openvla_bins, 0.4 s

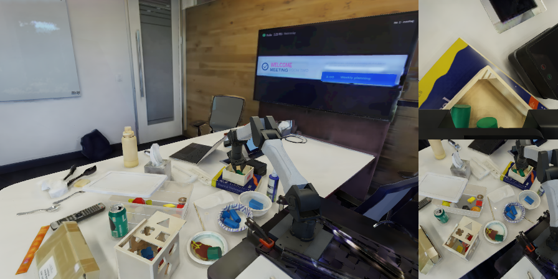R 166 181 1195, 7 68 73, 97 -22 12, 28. Camera 649, 3 -94 -33

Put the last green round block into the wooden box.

128 129 128 128 129 127 147
